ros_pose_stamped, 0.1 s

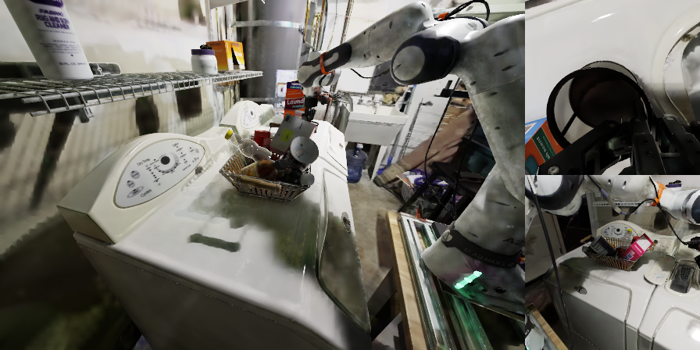R 575 -470 77, -2 -9 -100, 19 98 -9, 5. Camera 380 529 356, 35 -78 -52, -90 -43 5
pose: {position: {x: 0.5745, y: -0.4701, z: 0.0770}, orientation: {x: -0.094, y: -0.994, z: 0.047, w: 0.003}}
gripper: {position: 0.0051}

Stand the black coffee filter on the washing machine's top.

pose: {position: {x: 0.5908, y: -0.4742, z: 0.0450}, orientation: {x: -0.080, y: -0.996, z: 0.032, w: 0.006}}
gripper: {position: 0.0001}
